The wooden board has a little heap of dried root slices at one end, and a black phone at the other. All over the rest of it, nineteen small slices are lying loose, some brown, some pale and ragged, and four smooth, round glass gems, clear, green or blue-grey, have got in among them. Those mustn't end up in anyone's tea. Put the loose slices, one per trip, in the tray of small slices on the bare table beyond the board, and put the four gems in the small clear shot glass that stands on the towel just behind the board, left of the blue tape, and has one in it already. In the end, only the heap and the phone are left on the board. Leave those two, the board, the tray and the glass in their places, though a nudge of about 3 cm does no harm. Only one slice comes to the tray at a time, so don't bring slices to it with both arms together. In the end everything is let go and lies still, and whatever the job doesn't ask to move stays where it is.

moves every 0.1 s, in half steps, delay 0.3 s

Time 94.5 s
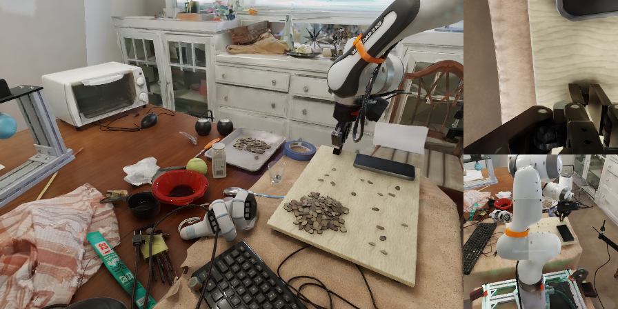C530 R588615448500600500440500420013e617478358

R479446501
R456428501503500503490
R436416501504500504490
R419428495
R410446490500502500490
R405466492500504500490
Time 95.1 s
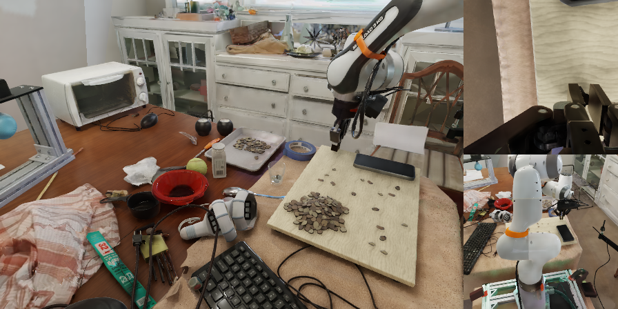C530 R585611449498600502441500420013e618477357

R404482496
R404492499500504497490
R402498506501504496490
R401502507501504496490
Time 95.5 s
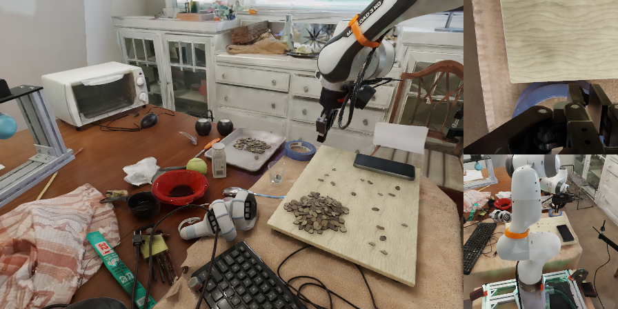C530 R572604449493600505441500419013e617476354

R399502509501504496490
R399502509501504496490
R399502511501504496490
R398504510500504497490
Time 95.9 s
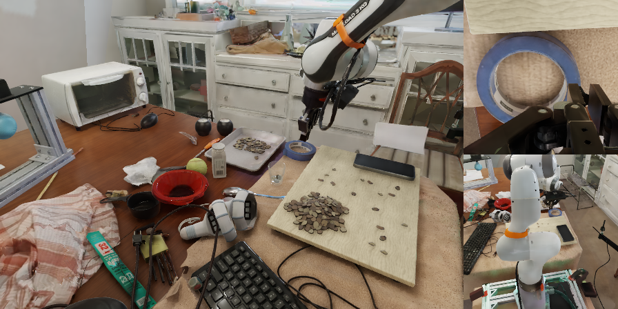C530 R558603448491599507441500419013e612478354

R398506510501504499490
R401516510
R402526509503504497490
R408542509501504496490
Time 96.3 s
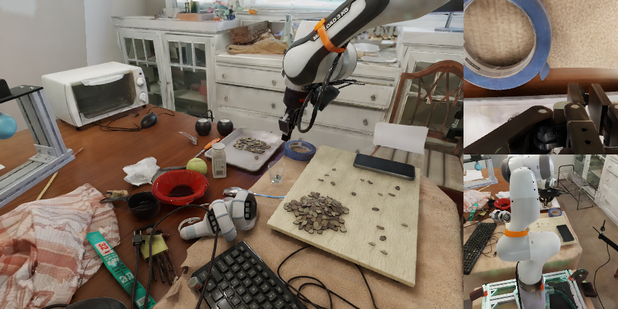C530 R543603449489599509441501419013e607483355

R418552507501506496490
R438548508501506496490
R452548508501504496490
R460542508
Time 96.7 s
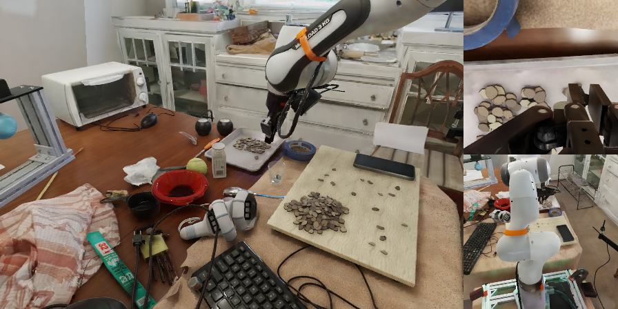C530 R530606449487599511441501419013e602490357

R465536509
R467532507
R470526507
R473522504
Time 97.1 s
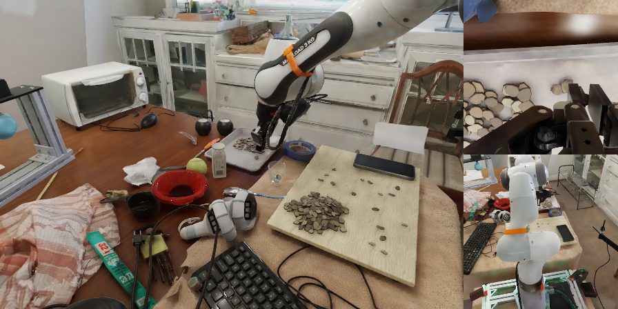C530 R524614450488599511441502419013e597497358

R476518504
R477516505
R479518504
R480516503
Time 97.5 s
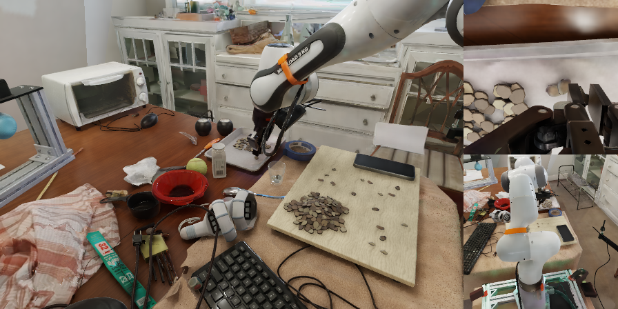C530 R522618450489599511442502419013e595501359

R483512503
R483508503
R486506503500506500514
R486504503500506500514
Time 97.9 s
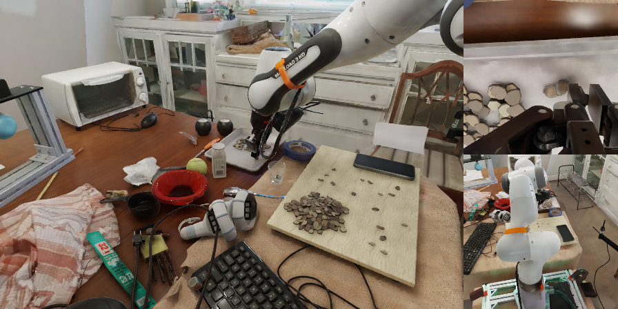C530 R520620450489599511442503419013e595503360

R487504501500506500514
R487502501500504500507
R487502501
R487502501
